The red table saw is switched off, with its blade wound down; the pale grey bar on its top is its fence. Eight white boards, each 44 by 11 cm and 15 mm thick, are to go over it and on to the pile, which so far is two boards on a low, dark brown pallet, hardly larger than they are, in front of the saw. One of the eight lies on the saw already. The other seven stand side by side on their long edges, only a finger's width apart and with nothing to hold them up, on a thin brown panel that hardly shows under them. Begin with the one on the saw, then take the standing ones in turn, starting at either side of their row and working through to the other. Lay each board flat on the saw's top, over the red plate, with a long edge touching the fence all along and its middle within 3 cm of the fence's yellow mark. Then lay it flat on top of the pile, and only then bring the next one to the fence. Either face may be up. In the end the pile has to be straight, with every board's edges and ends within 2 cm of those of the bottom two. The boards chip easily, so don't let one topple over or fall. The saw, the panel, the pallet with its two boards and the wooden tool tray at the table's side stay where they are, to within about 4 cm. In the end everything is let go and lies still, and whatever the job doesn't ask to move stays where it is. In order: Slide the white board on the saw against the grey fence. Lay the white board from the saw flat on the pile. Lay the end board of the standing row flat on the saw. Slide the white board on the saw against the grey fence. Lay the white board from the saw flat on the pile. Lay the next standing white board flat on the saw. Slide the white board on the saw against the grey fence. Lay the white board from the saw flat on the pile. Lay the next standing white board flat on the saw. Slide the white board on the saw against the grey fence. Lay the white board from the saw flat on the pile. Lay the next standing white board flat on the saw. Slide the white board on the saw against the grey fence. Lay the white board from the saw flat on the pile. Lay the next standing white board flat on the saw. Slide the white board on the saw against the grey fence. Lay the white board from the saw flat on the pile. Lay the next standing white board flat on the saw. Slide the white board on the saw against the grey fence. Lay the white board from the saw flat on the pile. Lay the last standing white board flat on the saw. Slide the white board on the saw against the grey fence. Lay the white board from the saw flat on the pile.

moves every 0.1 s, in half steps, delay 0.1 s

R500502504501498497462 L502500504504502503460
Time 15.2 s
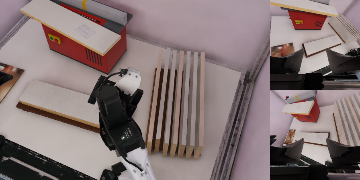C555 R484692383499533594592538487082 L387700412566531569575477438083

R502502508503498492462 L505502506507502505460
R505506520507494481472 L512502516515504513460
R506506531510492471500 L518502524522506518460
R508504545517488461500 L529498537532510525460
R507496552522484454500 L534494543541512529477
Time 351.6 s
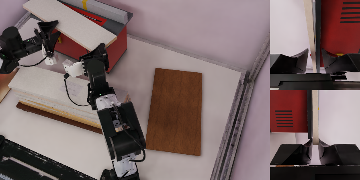C555 R467702443475503597498400503015 L425707471586501552499600500048

R497498479504510505490
R499498479504510503490
R498500481504510503490
R497500479504510503490
R501500484504508503490
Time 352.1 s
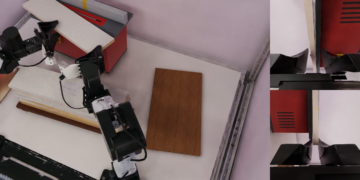C555 R464703440479503598498400502015 L425707471586501552499600500048

R505500487504508503490
R508498489504506503530
R508498489502506504530
R509498491502506504527
R507498492
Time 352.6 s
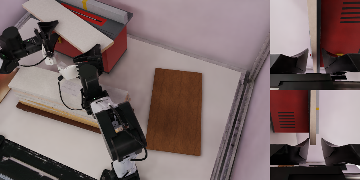C555 R464703440481502598498400501044 L425707471586501552499600500048

R503502492
R499506494
R498508496
R499506498
R500504500
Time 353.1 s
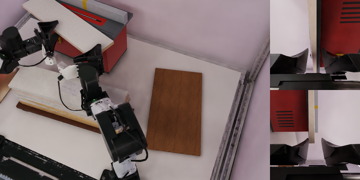C555 R465702439483500598500400500044 L425707471586501552499600500048

hold
hold
R498504501
R498504501
hold
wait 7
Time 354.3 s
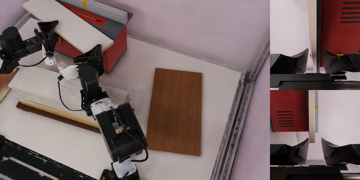C555 R465703438483501598500400501044 L425707471586501552499600500048

hold
hold
R506500495 L500500500500500500460
R514500489 L500500500500500500460
R536500474 L500500500500500500464
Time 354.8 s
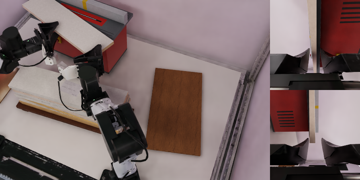C555 R465703438483501598500400501044 L425706471586500552499600500015

R558498463502502499500 L500502500498500501486
R576494459502506499516 L500502500498500501486
R588492462502510499516 L500502500498500501486
R581496470499510498512
R581502474496510497500
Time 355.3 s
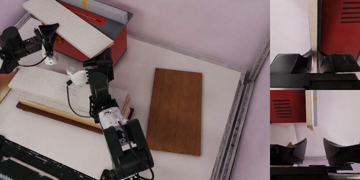C555 R478700430487499599501400499059 L425706471586500552500600500016

R584506480496512497500
R586508481495514498500
R590506488495518498500 L500494500502500499490
R590504492495522498500 L499486498
R592502498495524498500 L499480498505500497490
